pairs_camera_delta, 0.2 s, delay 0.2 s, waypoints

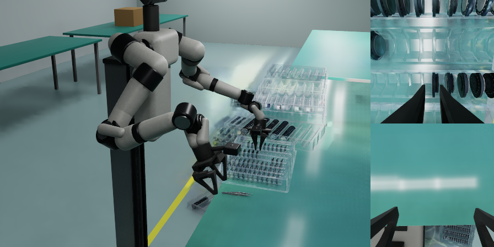R 101 181 1255, 43 89 15, -37 32 -87, 89. L 337 113 1938, -6 99 10, -94 -9 32, 17. Base. Camera 830, 0 -94 -34

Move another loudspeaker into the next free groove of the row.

R: position x=+0 y=+0 z=-1 rotation rx=-0.2 ry=+0.0 rz=-0.3 | L: position x=+16 y=-9 z=-33 rotation rx=+1.0 ry=-1.1 rz=+0.7 grip=+1 | base forward=+0 left=+0 turn_left=+0.1
